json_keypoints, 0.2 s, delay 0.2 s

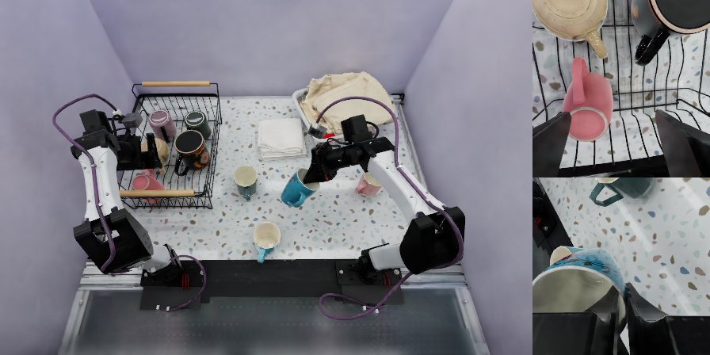R 243 -109 187, 13 80 -58, 70 -49 -52, 8. L 295 384 190, 52 -13 -84, -3 -99 14, 85. Camera -183 2 957, 49 1 -87, -1 -100 -1
{"right": {"points": [228.2, -204.9, 256.9, 233.7, -101.8, 194.1, 253.2, -115.4, 179.6]}, "left": {"points": [232.4, 399.7, 291.3, 293.5, 331.9, 197.3, 296.4, 436.1, 183.0]}}

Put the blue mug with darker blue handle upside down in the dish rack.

{"right": {"points": [251.3, -186.5, 285.3, 266.8, -73.8, 245.8, 277.6, -82.1, 231.2]}, "left": {"points": [260.7, 366.2, 277.6, 325.0, 269.1, 217.1, 358.2, 366.2, 189.8]}}
